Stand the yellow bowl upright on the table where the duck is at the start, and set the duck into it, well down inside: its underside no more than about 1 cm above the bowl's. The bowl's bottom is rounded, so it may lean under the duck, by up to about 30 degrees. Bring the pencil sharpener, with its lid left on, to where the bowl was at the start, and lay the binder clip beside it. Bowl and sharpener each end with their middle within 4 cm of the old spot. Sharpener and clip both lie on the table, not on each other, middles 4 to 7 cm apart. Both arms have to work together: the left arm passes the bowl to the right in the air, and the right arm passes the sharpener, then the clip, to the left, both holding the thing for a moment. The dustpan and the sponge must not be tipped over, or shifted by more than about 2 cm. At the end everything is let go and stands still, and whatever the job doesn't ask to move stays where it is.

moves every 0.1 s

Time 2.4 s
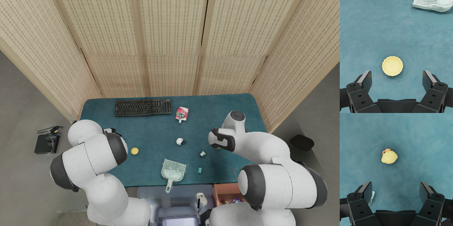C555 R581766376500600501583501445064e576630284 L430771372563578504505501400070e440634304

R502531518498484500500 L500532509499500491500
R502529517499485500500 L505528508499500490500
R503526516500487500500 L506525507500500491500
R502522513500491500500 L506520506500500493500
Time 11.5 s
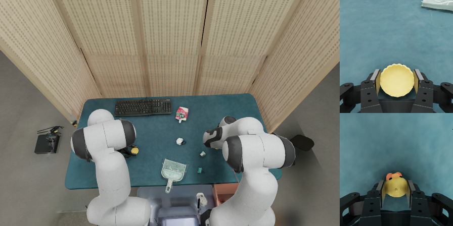C555 R582791384501600500593499463029e572640312 L443790376574567505506500400044e441647327

R493484503500493500490 L516466500
R487481505500490501490 L524458499
R482481506500488501490 L529456497
R476485508500486501490 L535462496498501502490
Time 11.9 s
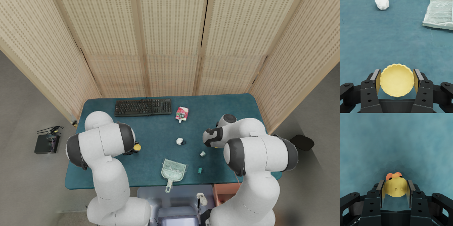C555 R580786385501600500595499470029e572638309 L449779377576565506507502400044e443641318

R473490509500485501490 L539470495498501503490
R472495510500485501490 L542478494498501503490
R472498511500484500490 L545485495497501503490
R473499512500484500490 L546489497497500503490
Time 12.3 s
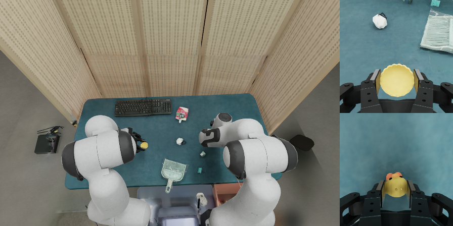C555 R572785386500600500598500482029e571637307 L462771377576565505505501400044e445635308

R473500514499484500490 L546491499498499503490
R476503514499486500490 L547493501499499503490
R479506514499487500490 L548493501
R481510514499488500490 L548493502
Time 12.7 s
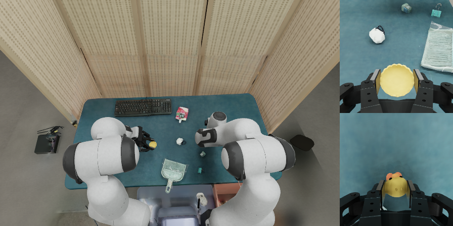C555 R566784387500600501600500493029e570638307 L474769377575566504504501400044e448634304

R486514512499489500490 L548492502499498502490
R490517511499490500490 L548492502499498502490
R493520511499491500490 L547492502499498502490
R495520512499493500490 L546492502499498501490
